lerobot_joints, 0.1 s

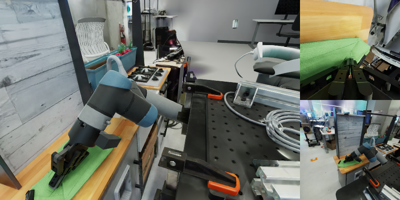R joints -143 24 -57 -100 -69 225, 627 745 390, 29 67 -69, -11 74 67, 1. Camera 332 905 752, 28 -83 -49, -95 -32 0
{"j1.pos": -143.4, "j2.pos": 24.1, "j3.pos": -56.7, "j4.pos": -100.0, "j5.pos": -68.8, "j6.pos": 225.2, "grip.pos": 1}

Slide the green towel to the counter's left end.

{"j1.pos": -142.2, "j2.pos": 20.4, "j3.pos": -52.2, "j4.pos": -100.2, "j5.pos": -69.5, "j6.pos": 226.0, "grip.pos": 0}
